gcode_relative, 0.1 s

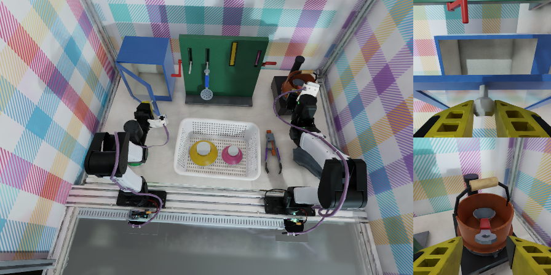R 418 -335 219, 93 -28 -23, -28 -96 -1, 46. L 371 308 160, 100 -7 0, 0 1 -100, 20. Camera -182 30 944, 46 2 -89, 5 -100 0

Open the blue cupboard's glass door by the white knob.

T1 G91 G1 X2.2 Y-0.9 Z-1.2 A0.1 B0.3 C-0.1 S46.0
T2 G91 G1 X-8.3 Y13.4 Z0.2 A0.0 B0.0 C-0.9 S16.4
